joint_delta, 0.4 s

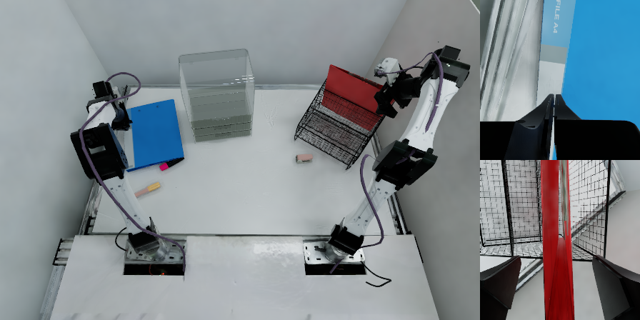R joints -33 122 143 -88 -34 -81, 431 -464 290, 55 33 -77, 77 -56 31, 80. L joints 26 123 98 -34 0 -1, 471 489 79, 47 19 -86, 38 -93 0, 0. Camera -166 17 965, 48 0 -88, 0 -100 0

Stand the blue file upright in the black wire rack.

R512323334652524505499
